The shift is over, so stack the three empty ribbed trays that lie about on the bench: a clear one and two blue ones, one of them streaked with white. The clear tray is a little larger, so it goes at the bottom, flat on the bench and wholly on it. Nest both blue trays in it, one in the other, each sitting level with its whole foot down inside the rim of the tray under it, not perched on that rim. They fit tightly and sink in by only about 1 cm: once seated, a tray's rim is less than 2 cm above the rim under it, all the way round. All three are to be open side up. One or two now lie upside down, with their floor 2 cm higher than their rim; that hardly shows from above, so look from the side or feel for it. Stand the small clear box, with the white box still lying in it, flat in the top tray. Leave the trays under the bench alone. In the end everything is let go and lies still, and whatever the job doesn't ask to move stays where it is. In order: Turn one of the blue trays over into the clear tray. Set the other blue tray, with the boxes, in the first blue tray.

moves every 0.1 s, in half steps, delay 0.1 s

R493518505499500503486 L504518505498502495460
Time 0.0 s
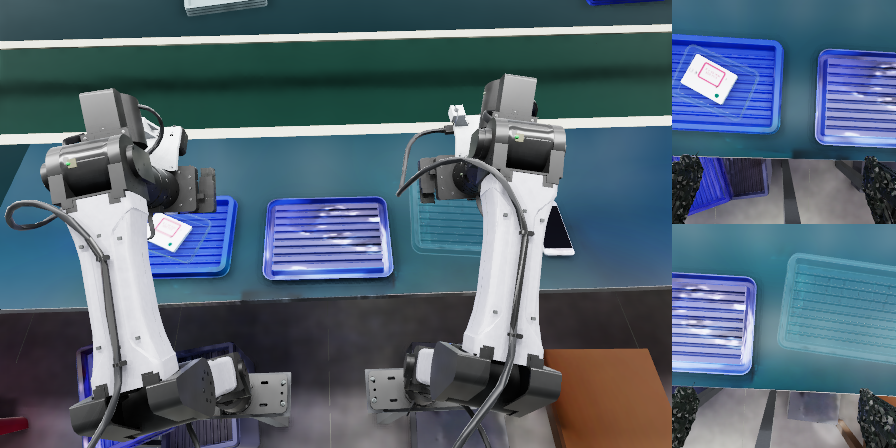C559 R547636349497589546600500506094 L436635342500588547600498505094

R486534508499500507486 L507536512494502492460
R469574520498500514492 L518578527489506479460
R454596534501500522500 L527604543487508471460
R439612544504500529500 L533630555485510461460
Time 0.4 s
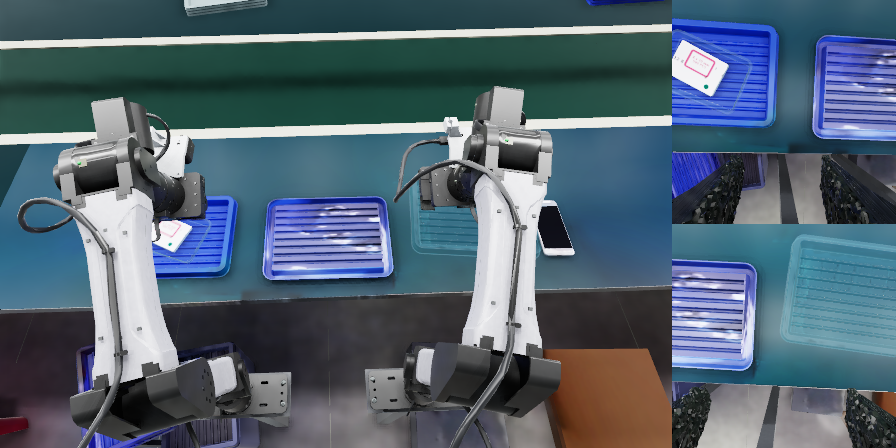C559 R546647349495592539600503506080 L437644342504591540600493504037

R432612554510502533500 L535636565488510457473
R428612565513504536500 L537636569491510454490
R426612570514504537500 L540634572492510453500
R426616574513504540500 L540634572492510453500
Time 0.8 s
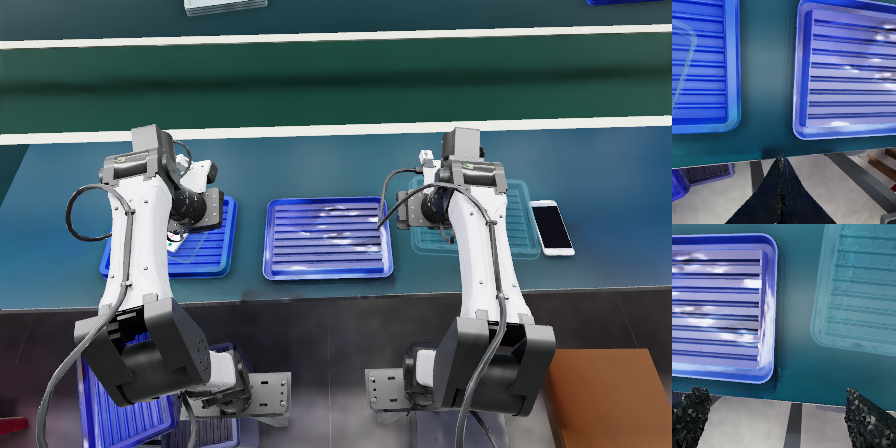C559 R538670352484593534599516504080 L442669348525594525596474503000

R425622577510502542500 L540634572492512453500
R430604570510502537500 L541626567493512455500
R435582566513502534500 L538618562494512457500
R452540554516500526500 L531582545499510463500
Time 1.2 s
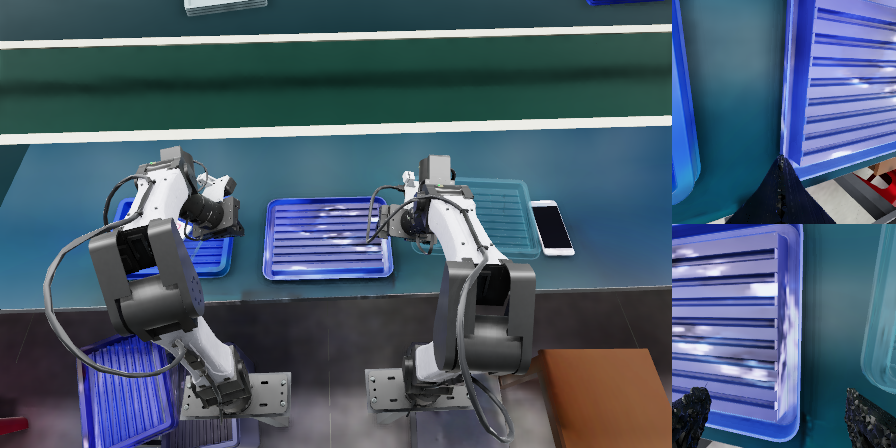C559 R529693358471591531595530500080 L447693357545589513589455504000

R464512542515500520500 L526550534502508471500
R473494529513498514500 L518512525509506481500
R475492518507498512500 L510492522510504487500
R477496508503498512500 L507486516509504490500
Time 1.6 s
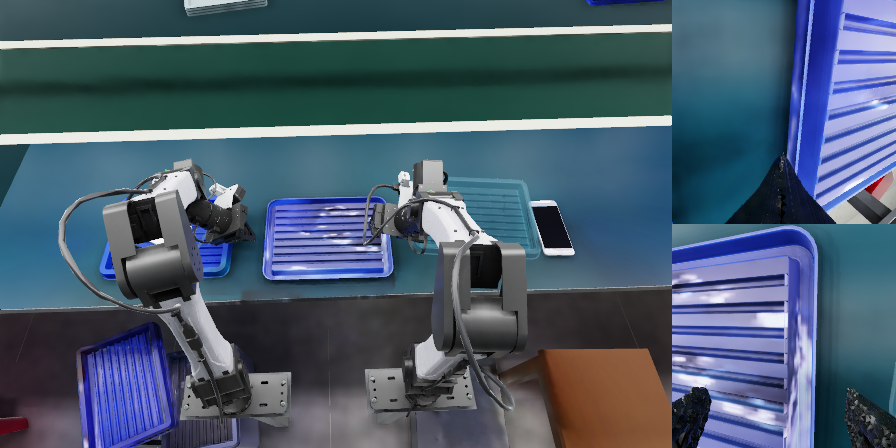C559 R527697363467587536594535501080 L450704360554584509584446504000

R479498503500496511500 L506486513507502490500
R479500503500496511500 L506488513505502491500
R480500500500496511500 L505488511505502491500
R483500501501498508500 L504490509504502494500
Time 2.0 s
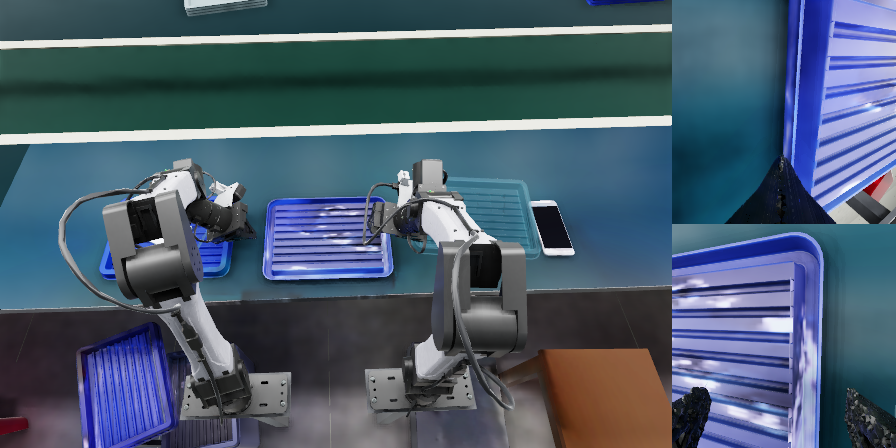C559 R526697364465586537593537502080 L451703362555583511583444502000

R489500500 L503496503
R493500499
L500502496
L500500496
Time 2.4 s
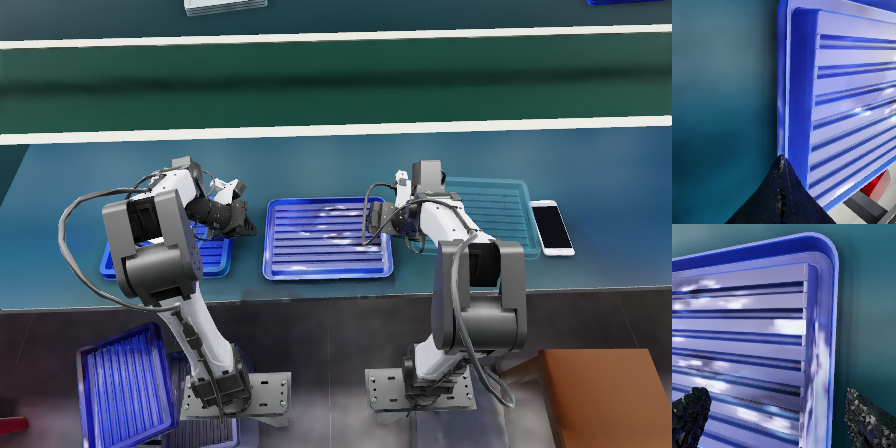C559 R524697364462585537592540502080 L451702363557581512582442500000

L500498496
L500498496
L500500496
L500500496
L500500496
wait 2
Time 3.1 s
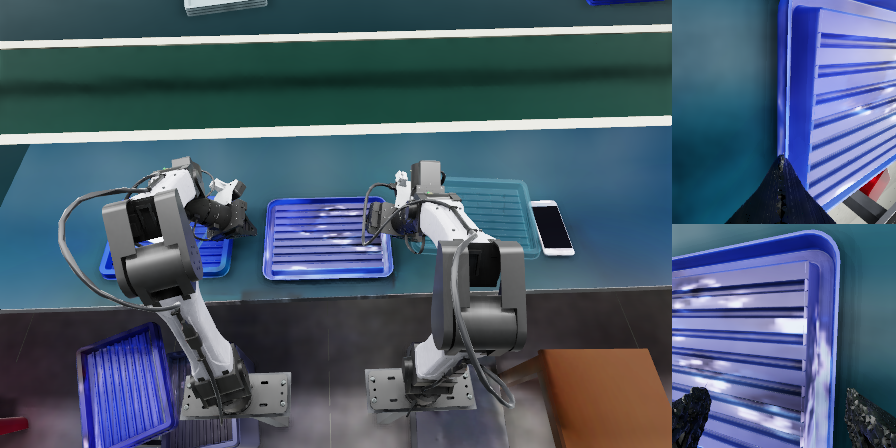C559 R524697364462585537592540502080 L451702363558581512581442501000

hold
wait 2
R503506501 L500508500
R503514501 L501516497
R503526501 L503530497
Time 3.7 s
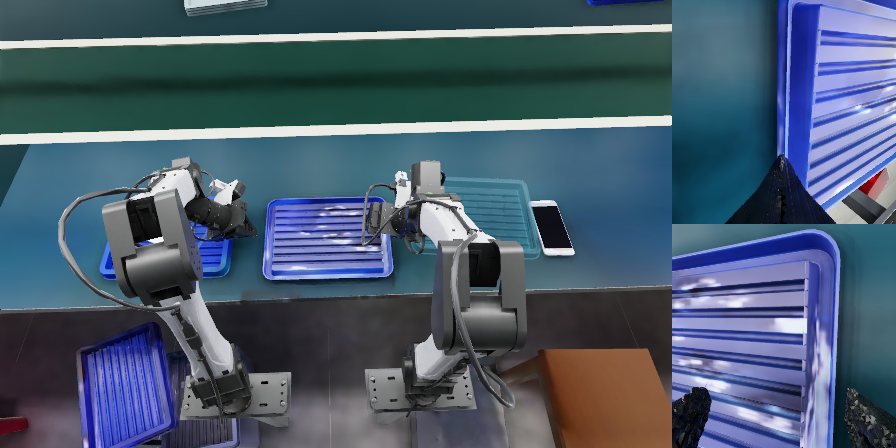C559 R524697364462585537592540502080 L451702362558581511581442501000

R503538501 L504546494
R502542504 L504554494
R502538504 L504554494
R497524508 L507542501
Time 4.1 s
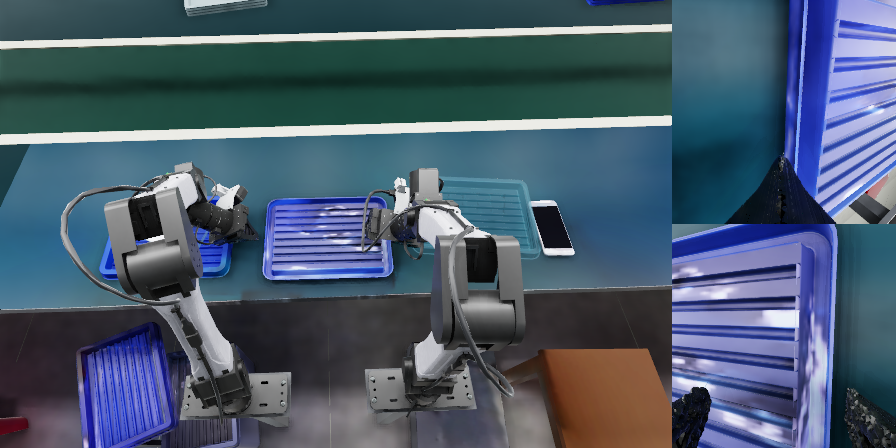C559 R524702363462585536592540502080 L452706361558581510581441502000

R493516510 L511532504
R488512507 L515524504
R485512506 L518522501
R488510503 L520520500
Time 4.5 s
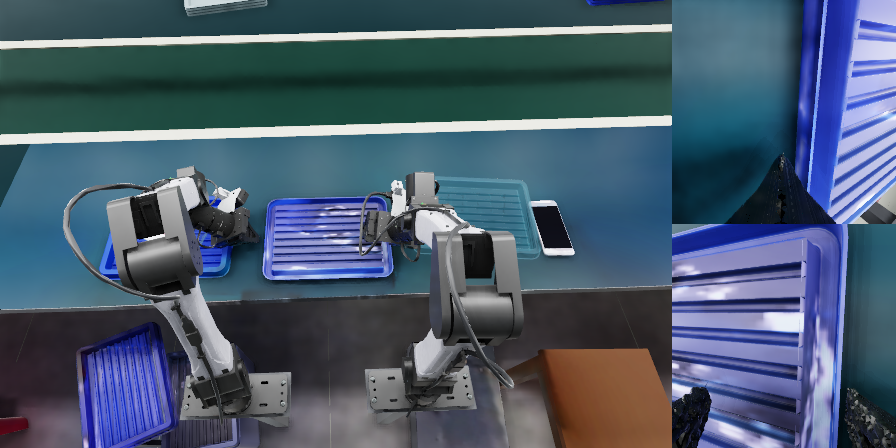C559 R522704363461584537591540504080 L452709362558581511581442501000

R493510505 L522518499
R502510504 L515514500
R505510502 L513514499
R507510501 L510514498
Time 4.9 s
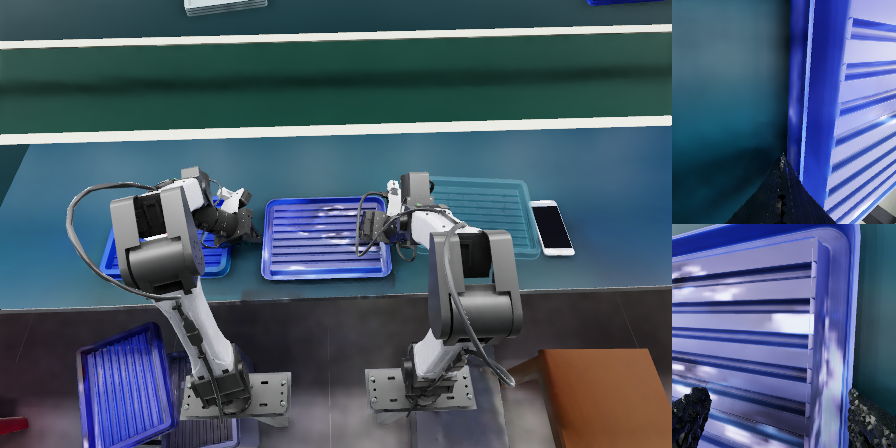C559 R520704364461584538591541504080 L453709362558581511581442501000

R505510502 L509514496
R506510499 L509514496
R504506500 L509514496
R504502500 L508510499
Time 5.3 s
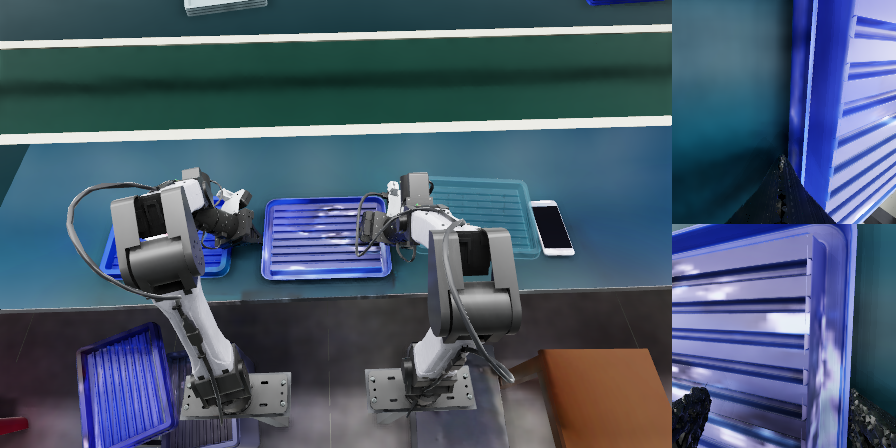C559 R520705364462585537591540503080 L454710361558581511581442502000

L505504502
hold
hold
hold
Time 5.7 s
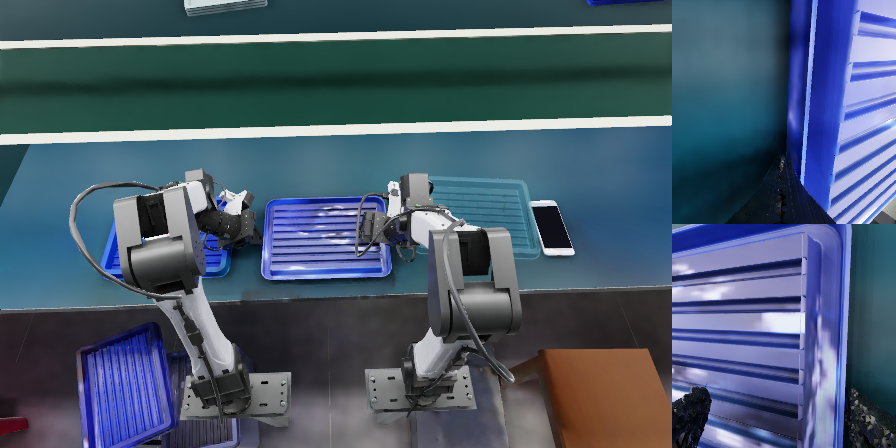C559 R521705364462585537592540502080 L455711362558581512581442502000

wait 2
R496500500 L500500500
R492500501 L502500499
R483502501 L504500500
R477502502 L507500501
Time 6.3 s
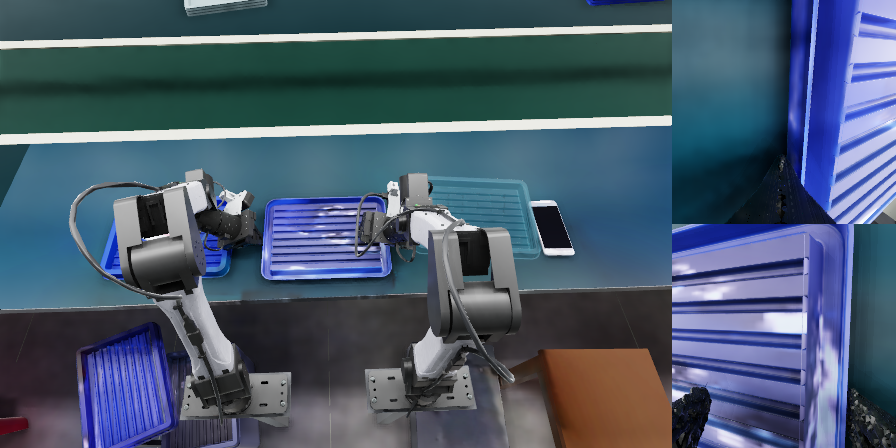C559 R520705364462585537592539503080 L455711362558581512581442502000

R478502501 L510500502
R478500501 L508500503
R479500498501498506500 L510500502
R479498498501496508500 L510500502
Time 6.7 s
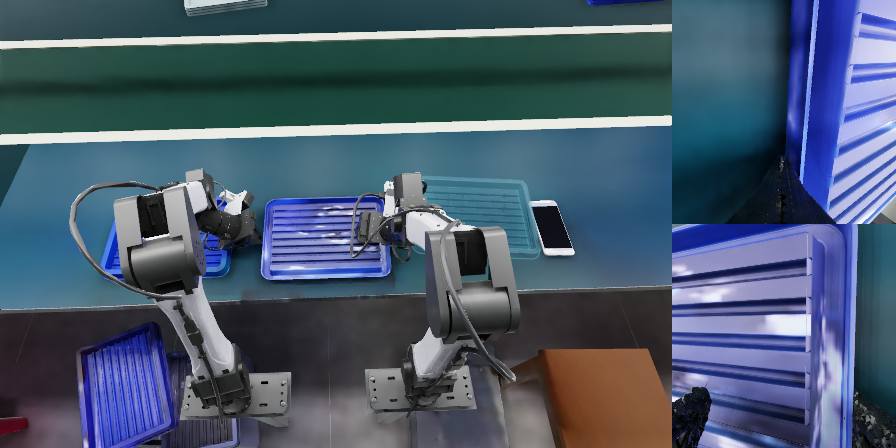C559 R519706364466586538593537501080 L455711362558581512581442503000

R479494498501494508500 L509500500
R479488498501494508500 L509500500
R479476496501496508500 L509500500
R479464496503496507500 L509500500
R478444494505496507500 L508500499
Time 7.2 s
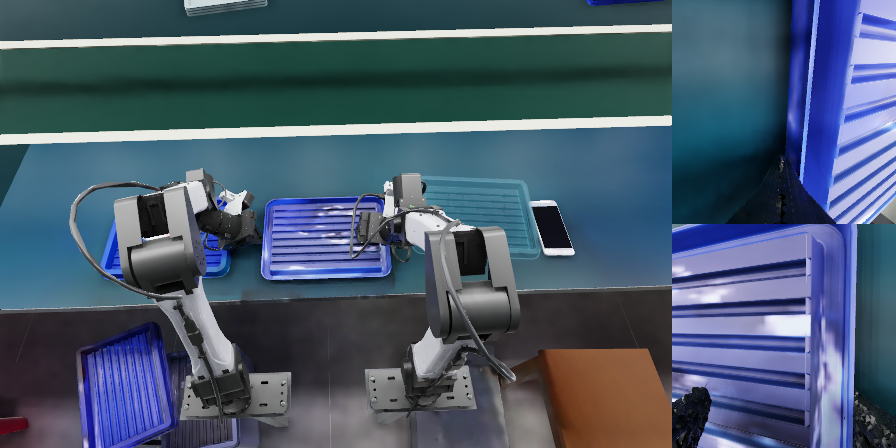C559 R520706364466586538593536500080 L455711362557581512581442503000

R473424494508496508500 L508500499
R467398495510498509500 L506500499
R463382495513498510500 L504500498
R455372496513498510500 L504500498
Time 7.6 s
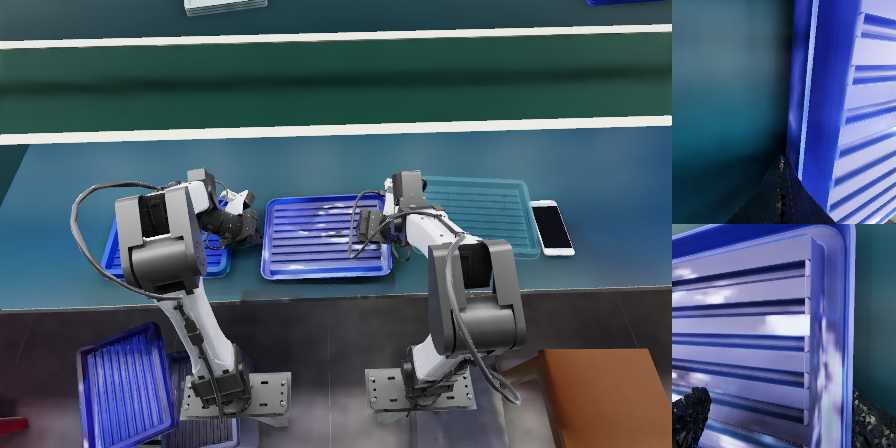C559 R520700363469586541594534500080 L455711362557581512582442502000

R448370492511498510500 L504500498
R441376485509498511500 L504500498
R436382478507498512500 L504500498
R429388472506498513500 L504500498
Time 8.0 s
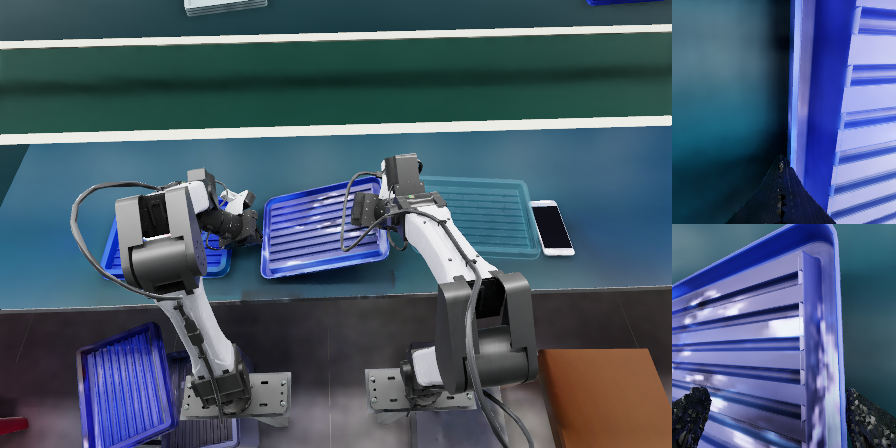C559 R516683365472582550595532501080 L455711362557581512582442502000

R424390470504496514500 L504500498
R416394469504496514500 L504500498
R412400464502494514500 L504500498
R407408462502494514500 L504500498
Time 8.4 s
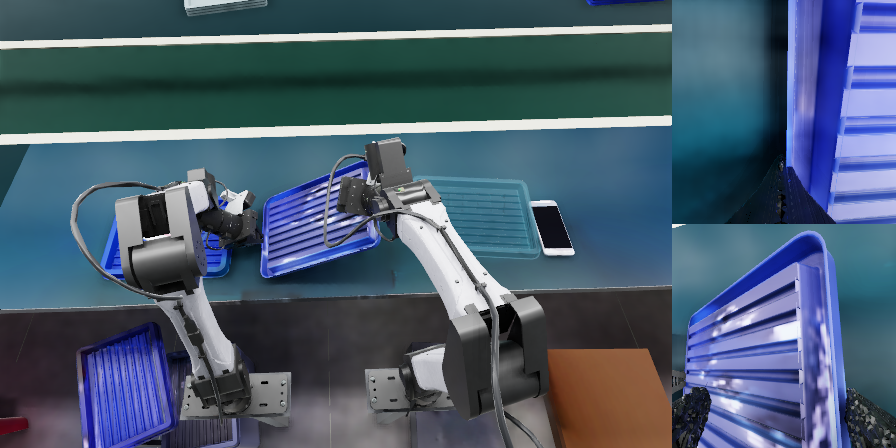C559 R509668366475578557595530500080 L455711362557581512582442503000

R403414459501494517500 L504500498
R401424458498494516500
R398432457496494515500
R402442460495496513500
